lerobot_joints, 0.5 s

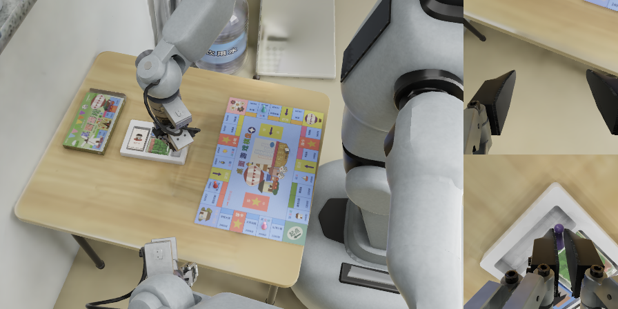R joints 20 82 -82 68 6 -13 -65, 495 25 41, 0 1 -100, 70 72 1, 10. L joints -32 -3 86 -98 -37 10 54, 391 370 143, 17 -47 -87, -94 -34 0, 62. Camera 198 638 1101, 11 -50 -86, -98 -21 -1
{"right_j1.pos": 19.9, "right_j2.pos": 81.6, "right_j3.pos": -82.3, "right_j4.pos": 68.1, "right_j5.pos": 6.3, "right_j6.pos": -13.0, "right_j7.pos": -64.7, "right_grip.pos": 10, "left_j1.pos": -32.3, "left_j2.pos": -2.8, "left_j3.pos": 85.7, "left_j4.pos": -97.9, "left_j5.pos": -37.1, "left_j6.pos": 10.2, "left_j7.pos": 53.8, "left_grip.pos": 63}

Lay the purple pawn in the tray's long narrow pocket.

{"right_j1.pos": 17.2, "right_j2.pos": 81.5, "right_j3.pos": -80.5, "right_j4.pos": 66.8, "right_j5.pos": 3.2, "right_j6.pos": -12.5, "right_j7.pos": -65.2, "right_grip.pos": 4, "left_j1.pos": -32.3, "left_j2.pos": -2.8, "left_j3.pos": 85.7, "left_j4.pos": -97.9, "left_j5.pos": -37.1, "left_j6.pos": 10.2, "left_j7.pos": 53.8, "left_grip.pos": 62}
